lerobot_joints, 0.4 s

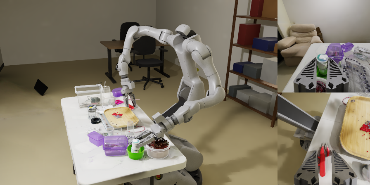R joints 42 -55 -153 -114 34 -9 35, 356 -172 19, -11 32 -94, 95 31 0, 61. L joints 94 19 -30 -109 -18 28 -23, 538 484 84, 91 0 -41, 0 -100 0, 49. Camera 958 1691 856, -32 -88 -34, -94 34 0
{"right_j1.pos": 42.0, "right_j2.pos": -55.0, "right_j3.pos": -153.0, "right_j4.pos": -114.2, "right_j5.pos": 33.7, "right_j6.pos": -8.9, "right_j7.pos": 34.5, "right_grip.pos": 51, "left_j1.pos": 94.0, "left_j2.pos": 18.8, "left_j3.pos": -30.0, "left_j4.pos": -109.3, "left_j5.pos": -18.4, "left_j6.pos": 27.7, "left_j7.pos": -22.5, "left_grip.pos": 40}

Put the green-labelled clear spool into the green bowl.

{"right_j1.pos": 41.8, "right_j2.pos": -55.0, "right_j3.pos": -153.0, "right_j4.pos": -114.1, "right_j5.pos": 33.4, "right_j6.pos": -8.6, "right_j7.pos": 34.1, "right_grip.pos": 52, "left_j1.pos": 93.9, "left_j2.pos": 18.7, "left_j3.pos": -29.8, "left_j4.pos": -109.1, "left_j5.pos": -18.4, "left_j6.pos": 27.6, "left_j7.pos": -22.7, "left_grip.pos": 35}
